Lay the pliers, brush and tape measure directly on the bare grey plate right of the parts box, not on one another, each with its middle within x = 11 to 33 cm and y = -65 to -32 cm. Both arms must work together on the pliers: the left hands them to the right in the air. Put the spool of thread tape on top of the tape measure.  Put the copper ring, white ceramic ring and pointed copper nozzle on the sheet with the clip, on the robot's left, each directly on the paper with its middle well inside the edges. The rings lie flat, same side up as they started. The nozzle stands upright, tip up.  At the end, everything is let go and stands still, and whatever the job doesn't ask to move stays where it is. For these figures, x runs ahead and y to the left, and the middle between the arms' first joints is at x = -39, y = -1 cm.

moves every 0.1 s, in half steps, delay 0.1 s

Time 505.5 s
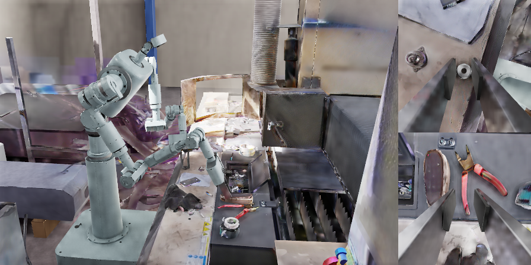C519 R530686593542591497492500400030e429665616 L479695681507592461402500481025e441667780

L500500500500500500488
L500500500500500500488
L506472499
L510444500
L520438520498488500490
L528448544498476500490
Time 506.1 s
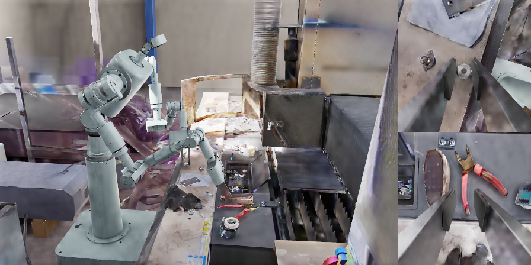C519 R530686593542591497492500400030e429665616 L481688682508592461402500479025e442666778

L523472560498454500490
L513490568498436500490
L502500580500432502490
L505500589500432500490
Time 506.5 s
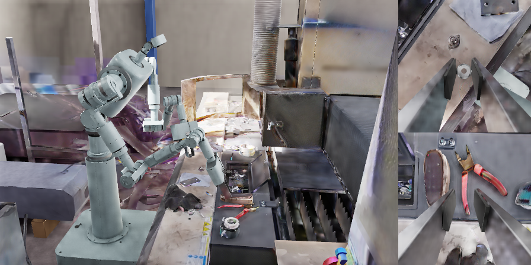C519 R530686593542591497492500400030e429665616 L486683696523591466417500444025e436669779

L507500589500432500490
L504502591500432502490
L504502591500432500490
L504502591500432500490
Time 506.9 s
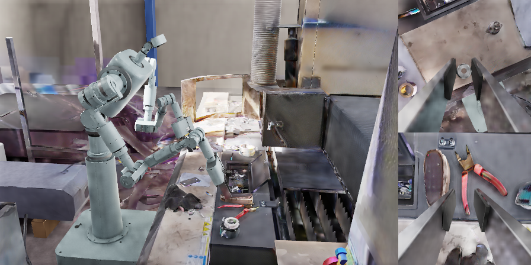C519 R530686593542591497492500400030e429665616 L488683715537591483456500410025e424671781

L506500591500430500490
L506500591500430500490
L505502589500432502490
L506502591498430502490
